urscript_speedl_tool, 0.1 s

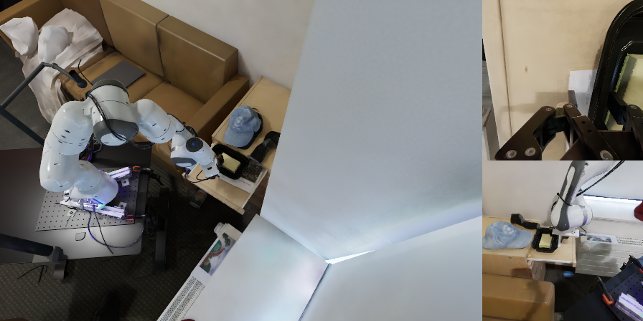R -108 1259 574, 23 97 8, 45 -18 87, 41. Camera 1258, 0 89 45, 100 0 0

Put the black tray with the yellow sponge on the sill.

speedl(in_tool([0.000, 0.000, 0.000, -0.01, 0.00, -0.03]), a=5)
rq_move(254)
